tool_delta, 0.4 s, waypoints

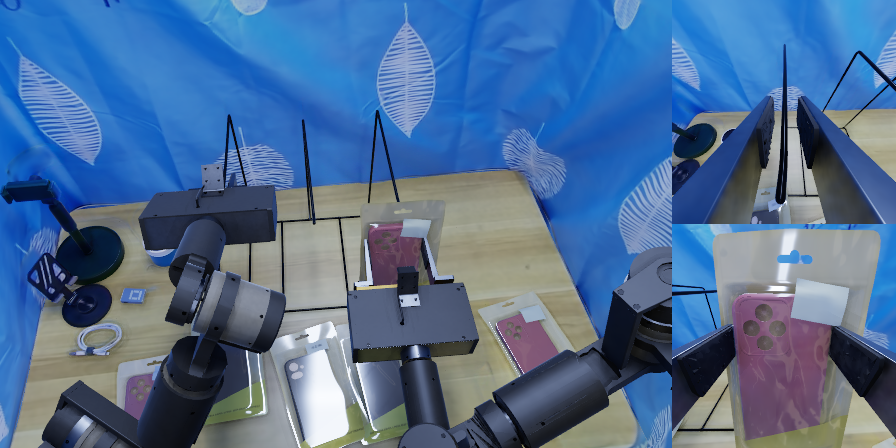R 87 619 399, -8 4 100, 100 -1 8, 76. L -164 573 484, -7 49 87, 100 0 9, 18. Camera 867, 0 81 58, 100 0 0

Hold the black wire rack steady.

R498499503499500501489 L499500501500500500482
